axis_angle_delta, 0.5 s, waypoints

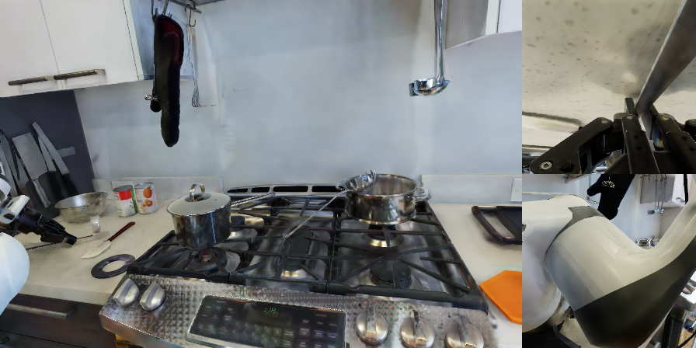R 511 -344 19, -27 -65 -71, 90 -43 5, 12. Camera -593 -25 438, 61 -74 -26, -79 -61 -10

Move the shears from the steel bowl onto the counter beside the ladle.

position: -0.1 0.1 0.3; rotation: 0.36 -0.45 -0.82 0.5; gripper: 5.1
